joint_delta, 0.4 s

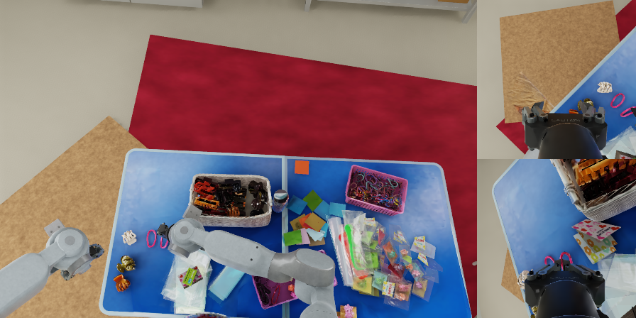R joints -10 87 -56 74 136 6 53, 430 225 27, 22 38 -90, -33 -84 -44, 5. L joints 45 2 10 -123 -154 3 -70, 283 414 166, 6 16 -98, 73 -68 -7, 80. Camera 50 -28 1434, 44 1 -90, 8 -100 2

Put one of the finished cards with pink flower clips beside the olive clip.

R499499499501500501499510 L500500500500500500500501
